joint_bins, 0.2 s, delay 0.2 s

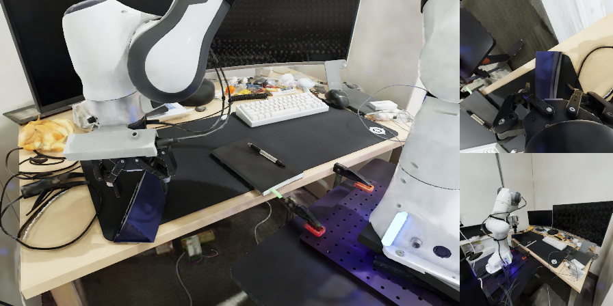R joints -1 27 40 -128 -32 140 104, 396 335 57, -4 -6 -100, 67 74 -7, 88. Camera -66 536 443, 62 -59 -52, -69 -73 1

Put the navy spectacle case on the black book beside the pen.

131 132 124 129 124 131 130 254
